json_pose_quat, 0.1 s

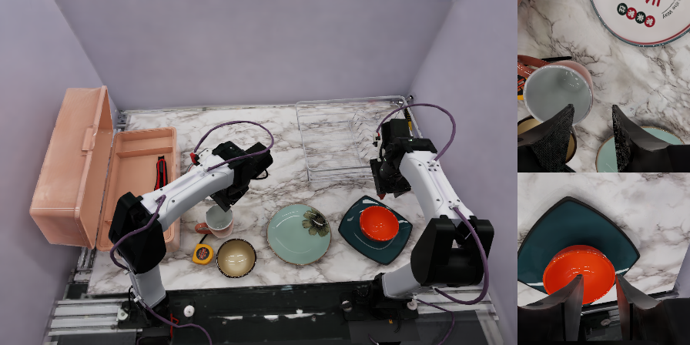R 278 -357 137, 25 -19 -95, 1 -98 20, 34. L 273 107 143, 34 37 -87, 74 -68 0, 41. Camera -154 17 924, 55 -1 -84, -3 -100 -1
{"right": {"position": [0.278, -0.357, 0.137], "rotation": [0.099, 0.987, 0.016, 0.124], "gripper": 0.034}, "left": {"position": [0.273, 0.107, 0.143], "rotation": [0.106, -0.885, -0.388, -0.237], "gripper": 0.041}}

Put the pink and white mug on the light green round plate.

{"left": {"position": [0.272, 0.109, 0.143], "rotation": [0.113, -0.885, -0.387, -0.233], "gripper": 0.042}}
